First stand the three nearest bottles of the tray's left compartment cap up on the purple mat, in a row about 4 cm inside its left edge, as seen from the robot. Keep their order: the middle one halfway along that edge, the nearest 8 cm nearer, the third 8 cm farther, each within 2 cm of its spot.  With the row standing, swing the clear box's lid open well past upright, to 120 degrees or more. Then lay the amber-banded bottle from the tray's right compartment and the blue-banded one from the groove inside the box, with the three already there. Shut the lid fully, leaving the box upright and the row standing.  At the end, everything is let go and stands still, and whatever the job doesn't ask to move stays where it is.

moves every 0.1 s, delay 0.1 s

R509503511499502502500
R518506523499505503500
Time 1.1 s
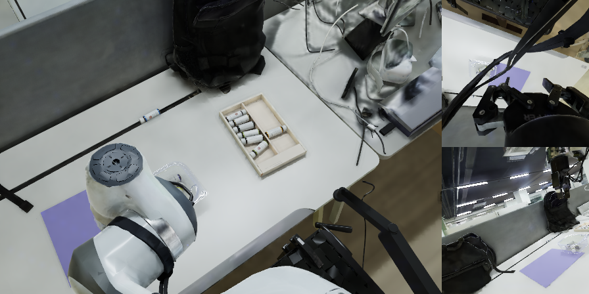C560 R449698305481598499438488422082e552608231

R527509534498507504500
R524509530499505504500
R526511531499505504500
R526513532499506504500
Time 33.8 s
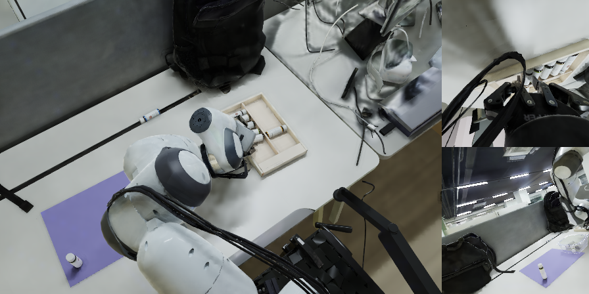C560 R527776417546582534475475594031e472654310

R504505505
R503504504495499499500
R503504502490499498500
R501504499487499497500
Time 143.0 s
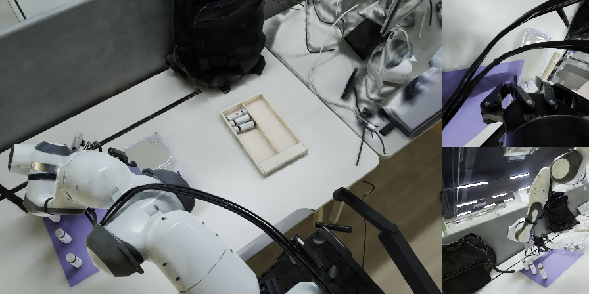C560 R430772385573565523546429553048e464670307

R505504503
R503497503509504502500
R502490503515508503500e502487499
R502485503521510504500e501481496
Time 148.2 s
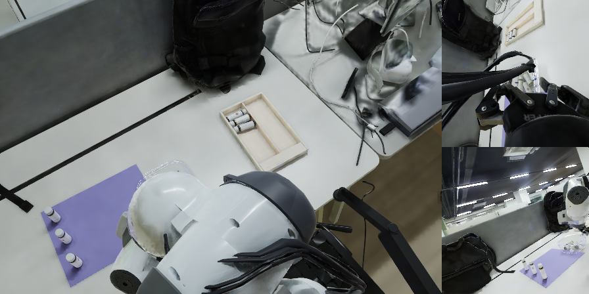C560 R470748354518562576541566437069e503605273

R524484505490503504513
R520487502491503504513
R517489501492503504505
R514490500493503504500
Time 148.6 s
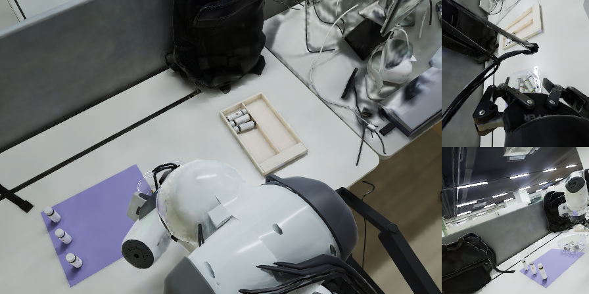C560 R477744359518568571539562431082e511603272

R511491500494503504500
R510491499494502504500
R508492499495502504500
R508492499495502504500
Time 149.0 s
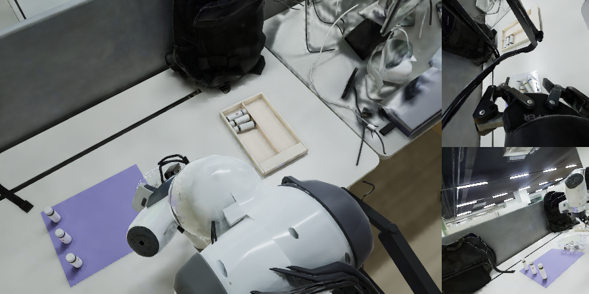C560 R480742362519570569538559429082e514603272

R508492499495503504500
R506492498495503504500
R504493497496502504500
R503495495497502504500
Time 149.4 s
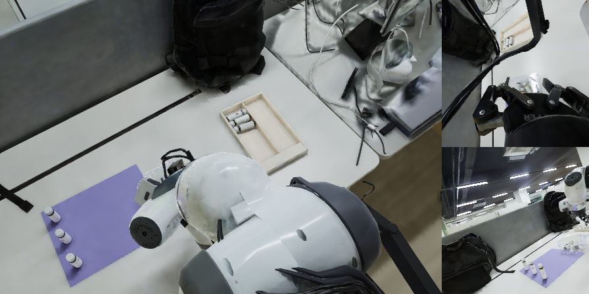C560 R481741363520572567538557427082e515602271

R502496494497502504500
R502496493497502504500
R502496493498502504500
R503496494498502504500
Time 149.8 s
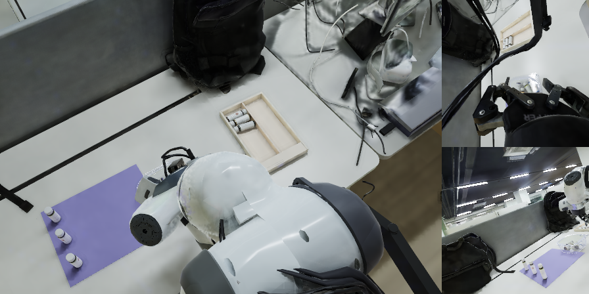C560 R481741363519573566537557426082e516602271

R503497494499501503500
R503499494
R502500496
R501501498
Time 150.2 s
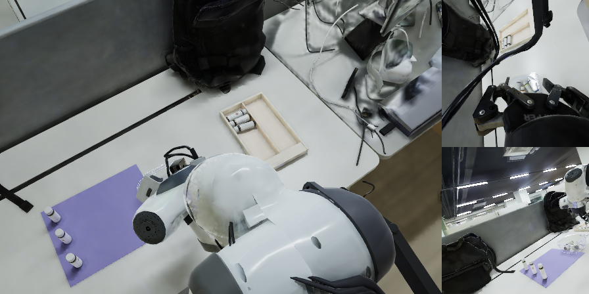C560 R482740362518574565534557425082e518602270

hold
hold
hold
hold
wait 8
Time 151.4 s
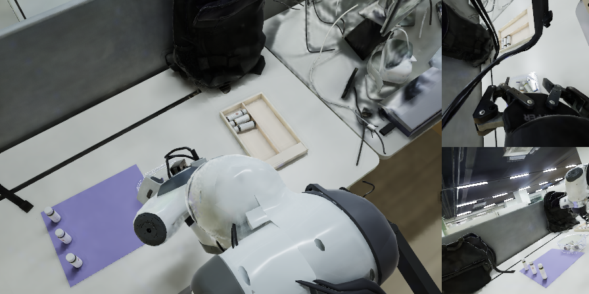C560 R482740362518574565534557425082e518602269

hold
hold
hold
hold
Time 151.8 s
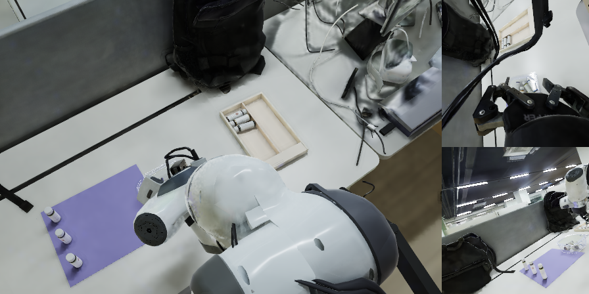C560 R482740362518574565535557425082e518602269

hold
hold
hold
hold
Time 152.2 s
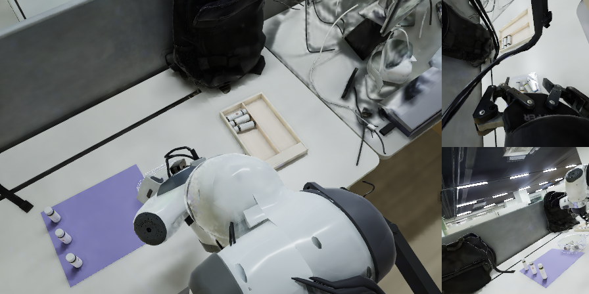C560 R482740362518574565535557425082e518602270

hold
hold
hold
hold
